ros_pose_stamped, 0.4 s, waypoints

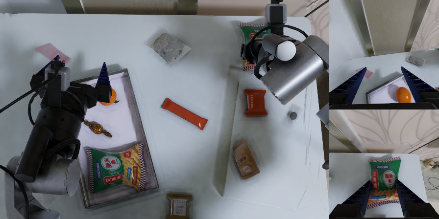R 615 -193 39, 62 2 -79, 3 -100 0, 62. L 534 232 107, 95 -12 -28, -13 -99 -3, 103. Camera 189 38 913, 28 0 -96, 2 -100 0
right_pose: {position: {x: 0.6154, y: -0.1927, z: 0.0387}, orientation: {x: -0.945, y: -0.017, z: -0.327, w: 0.004}}
right_gripper: {position: 0.0621}
left_pose: {position: {x: 0.5335, y: 0.2315, z: 0.1069}, orientation: {x: 0.799, y: -0.062, z: 0.598, w: 0.030}}
left_gripper: {position: 0.1034}

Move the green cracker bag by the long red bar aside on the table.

right_pose: {position: {x: 0.6174, y: -0.1939, z: 0.0252}, orientation: {x: -0.945, y: -0.016, z: -0.326, w: 0.005}}
right_gripper: {position: 0.0564}
